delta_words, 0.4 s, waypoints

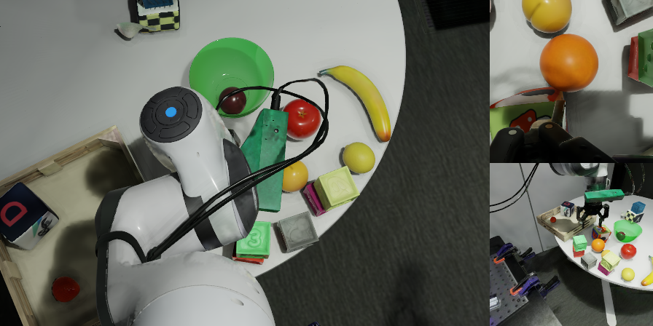R -23 930 209, 17 99 -2, -12 0 -99, 82. Camera 1070, 0 96 27, 100 0 0

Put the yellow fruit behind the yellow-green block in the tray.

R right 75 down 28 away 44 ccw 1 tipright 4 open 1
